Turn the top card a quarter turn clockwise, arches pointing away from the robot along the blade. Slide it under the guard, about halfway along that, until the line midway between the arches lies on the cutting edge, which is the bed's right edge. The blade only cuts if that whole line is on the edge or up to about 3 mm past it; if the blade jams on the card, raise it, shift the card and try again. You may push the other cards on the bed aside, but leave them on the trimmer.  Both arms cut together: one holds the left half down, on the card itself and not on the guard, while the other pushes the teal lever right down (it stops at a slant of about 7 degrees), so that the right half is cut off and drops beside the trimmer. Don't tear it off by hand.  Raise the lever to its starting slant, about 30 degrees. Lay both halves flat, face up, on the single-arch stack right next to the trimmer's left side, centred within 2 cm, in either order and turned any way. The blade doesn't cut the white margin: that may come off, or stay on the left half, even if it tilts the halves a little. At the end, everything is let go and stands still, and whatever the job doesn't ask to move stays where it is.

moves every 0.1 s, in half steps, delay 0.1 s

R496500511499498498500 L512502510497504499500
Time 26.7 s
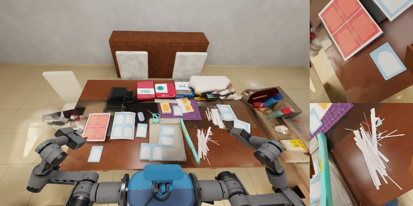C551 R636698344498582557577538449068 L390697343499582557580535451068

R493500521500498496500 L522506518496506500500
R482500545499494489492 L548518538488512499491
R473500563498492483492 L571526556485518496491
R459506579497488481489 L597542568481524494490
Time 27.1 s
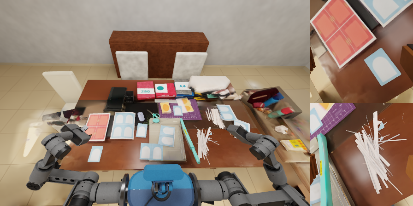C551 R634697350500583556581533451063 L398699349505585552577530444061

R448512589496484479491 L613554573479526493492
R437524589498482479489 L623568568478524491489
R428532589498480479491 L631578560477524489491
R420544585497478481489 L635584542479522486489
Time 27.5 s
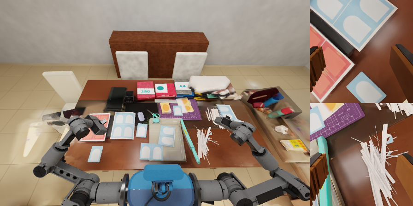C551 R622700369506583556590520461048 L423712365520591537567514427046

R410552579496474484491 L635588524484520486491
R401560574496472484489 L631586499492520488489
R393568567497472486490 L627580477496518488491
R381580557496470488488 L623576465501518488489
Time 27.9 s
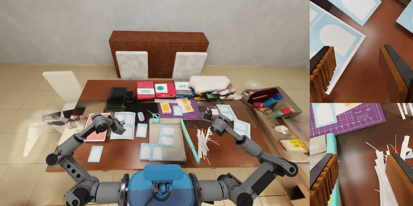C551 R603711386506583555597507479032 L452729369535591524557500418030

R374588547496468488491 L620572458506518490491
R365594534497466490489 L621572455508518489488
R357598522496464493491 L620572453508516489490
R352600505496464497491 L614570456506516490492
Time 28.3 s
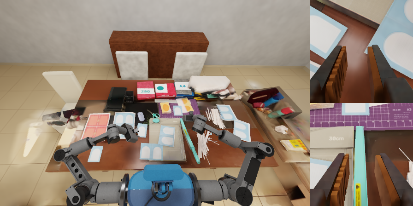C551 R575730396499584554600499503017 L479745361546586523547498412014

R348602491496464500492 L614568456506518490494
R369590483496468500495 L587554463505512493500
R384574478496474502500 L563538473504510496500
R421550481498482501496 L535522485504506498496
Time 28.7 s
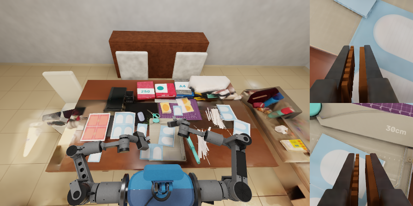C551 R546749394487586550596499527004 L500758353554581521538499407004

R460528487498490501500 L512508492
R484512495 L503502496
R495504498
hold
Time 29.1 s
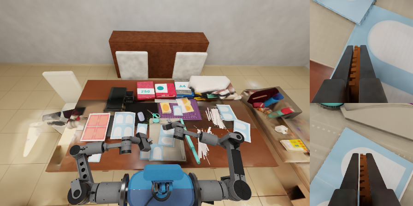C551 R538754392483586548594500533000 L503760352555581521537499407000

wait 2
R487512497500496500500
R477522494500492500500
R454540485497486499500
R436556479496482497500
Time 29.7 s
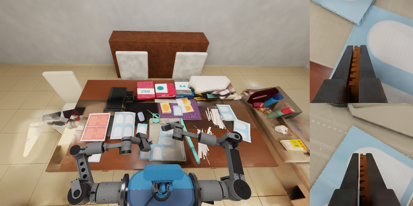C551 R534758391481586547593500538000 L503760352555581521537500407000

R427564474497480499500
R424566473497478499500
R441558480497482499500
R457548486497488499500
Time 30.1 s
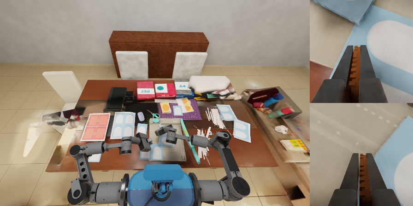C551 R519771387475587542586499551000 L503760352555581521537500407000

R478536491498494501500
R493526495
R508516498
R518506496
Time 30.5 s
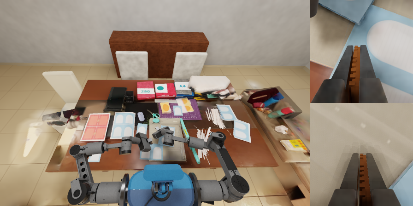C551 R515777385473588540584500555000 L503760352555581521537500407000

R528504493 L501512511498498501500
R534502492 L502524521497494504500
R538502492 L503544541496486509500
R538502492 L504560556495480512500
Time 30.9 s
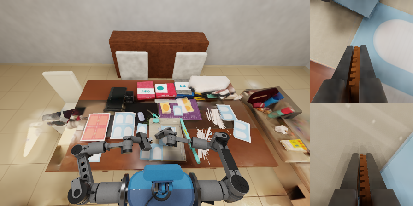C551 R521778383473587540583500555000 L503763356552582523540500408000

R526498494 L505558549496484509500
R516494496 L504554538496488509500
R514482502500506500500 L502540521498492505500
R513472509500512500500 L502526504
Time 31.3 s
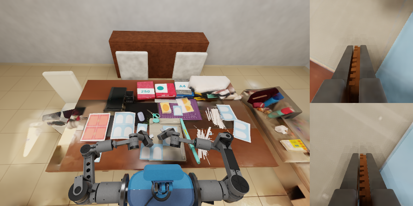C551 R526777382474587541584500554000 L504775366544586525550500414000

R531472518499522498500 L501516493
R551476526499534498500 L501508484
R559480529500538500500 L503502474
R564484530500540500500 L504500467
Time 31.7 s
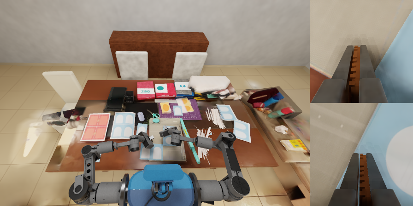C551 R534772386483588544593500536000 L504778363543586526551500414000

R564484530500542500500 L506500463
R564484530499542498500 L508500462
R558488527499536498500 L507500470
R549492522500532500500 L505500475
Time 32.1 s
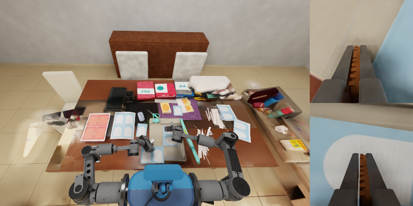C551 R548768393498588547600500505000 L505778356543586526551500414000

R531504513498520501500 L506490490
R514512506500508500500 L507478505501500497500
R506508504 L526470530504502491500
L546468546506504486500
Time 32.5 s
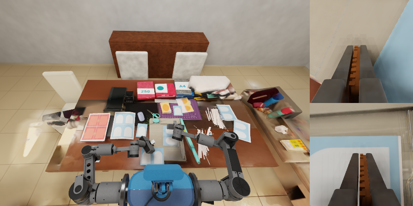C551 R554769395504588547600500492000 L507775355545586526551500414000

L561472559508504480500
L570476568512506479500
L572478569513506478500
L572478567511506477500
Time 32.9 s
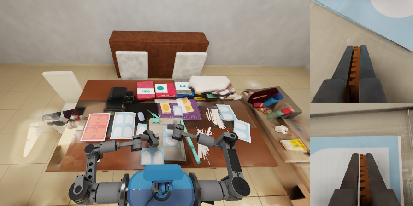C551 R554769396504588547600500492000 L521769369558576531547500412000

L567482563510504479500
L563484558510504479500
L544500538506504486500
L523512520503500492500
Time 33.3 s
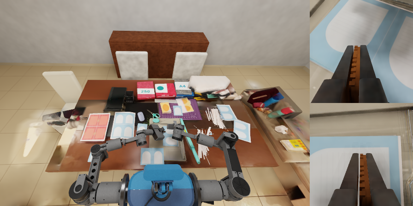C551 R554769396504588547600500492000 L534766382569564534544500410000

L513514507
L503512501
L500506500
hold
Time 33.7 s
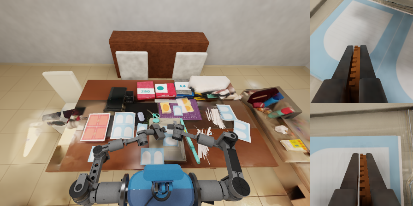C551 R554769396504588547600500492000 L536768384571561534544500410000

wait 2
R501500502500502500500 L504506500
R502500504500506500500 L507512501
R505500506500512500500 L512520501
R508500507500516500500 L516528501
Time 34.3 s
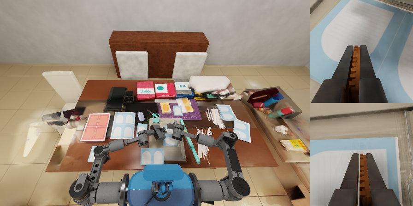C551 R555769396506588547599500488000 L537770384571561534544500410000

R507500505500514500500 L515528499
R505502506500512500500 L511526499
R503500505500506500500 L506518499
L502512499
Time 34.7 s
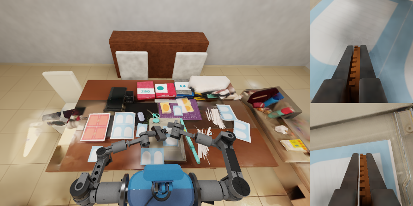C551 R556769398510588546598500479000 L540776384571561534544500410000

L500506496
L499502494
L498502483
L498502474
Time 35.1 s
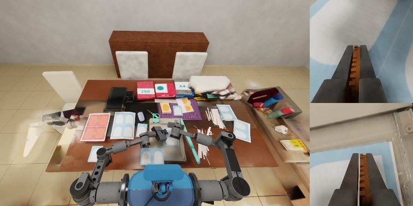C551 R556769398510588546598500478000 L540776383571561535544500410000

L498502479
L498500483
L497502490
hold
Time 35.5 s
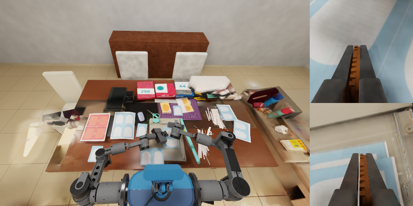C551 R557769398510588546598500478000 L540776379571561535543500410000

hold
hold
R502506504502504499500
R504510507504506498500
R507518510508506498500
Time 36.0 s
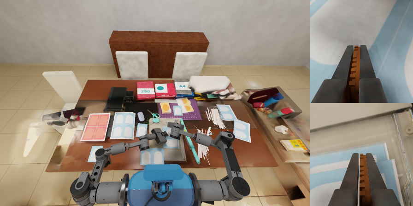C551 R557770398511588547597500477000 L540776379571561535543500410000

R511526517510510497500
R509528518510510497500
R506528513508508498500
R505524506505504497500
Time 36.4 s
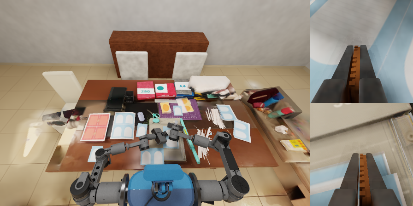C551 R559775402517584552595500470000 L540776379571561535543500410000

R501520502
R503512496500506500500 L498500505
R507506492500512500500 L496500511
R511502486498520501500 L493500517
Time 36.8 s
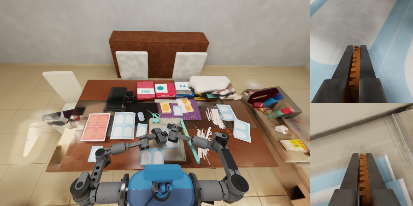C551 R560778402519583553594500466000 L540776379572561534543500410000

R513502480498526501500 L489500523
R509502478498528501500 L487500527
R507502479498530501500 L487500527
R503502479498526501500 L488498526
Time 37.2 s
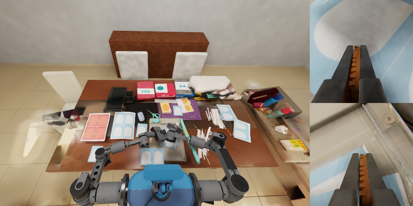C551 R563778399529583548585500447000 L538776383572561534543500410000

R498502479498524501500 L487500527
R497502477496520502500 L489500528
R496502475495516503500 L493500526
R495502471494516505500 L496500520
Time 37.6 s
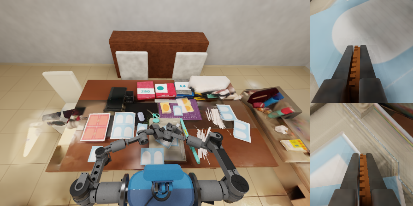C551 R563778395536584541575500433000 L535776389572561534543500410000

R495502467492516506500 L498498514
R493504463490512507500 L499500507
R490504462491508509500
R487504462491502509500
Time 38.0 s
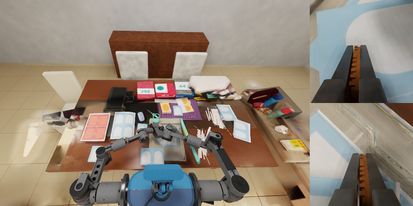C551 R562778388536587532567500425000 L535776392571561535544500410000

R486502462491500509500
R483502462489498510500
R480504465489498510500
R479502470491498509500
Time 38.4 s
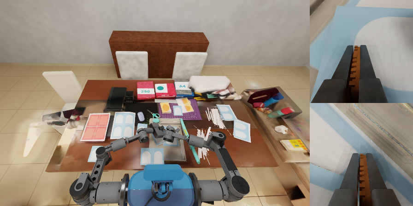C551 R559778380530592527567500425000 L535776392571561535544500410000

R477502471491496509500
R482504478493498508500
R489502487
R492502493
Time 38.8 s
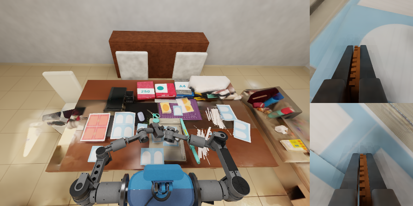C551 R556778376525594523568500426000 L535776392571561535544500410000

R496502496
R498502496
R496502497
R496502497
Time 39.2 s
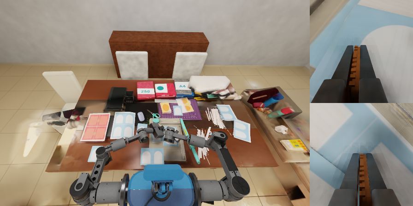C551 R555779375525594522568500426000 L535776392571561535544500410000

R498502496
hold
hold
hold
